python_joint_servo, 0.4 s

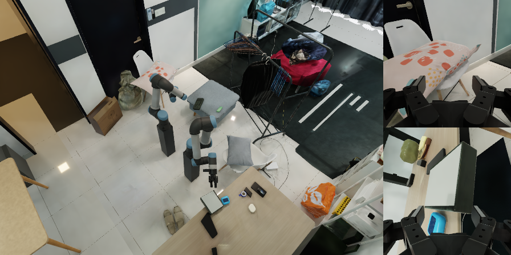R joints -300 -82 144 -216 -99 73, -169 -736 820, -58 -69 -43, -2 54 -84, 70. L joints -172 -75 130 -32 38 -189, 389 633 700, 46 85 -25, 85 -50 -17, 70. Camera -817 -1176 2728, 39 45 -80, 75 -66 0
right.servo_j([-5.233, -1.439, 2.515, -3.764, -1.730, 1.279])
right.gripper.move(0.070)
left.servo_j([-3.009, -1.308, 2.268, -0.552, 0.664, -3.294])
left.gripper.move(0.070)

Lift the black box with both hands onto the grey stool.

right.servo_j([-5.190, -1.169, 2.488, -4.196, -1.822, 1.397])
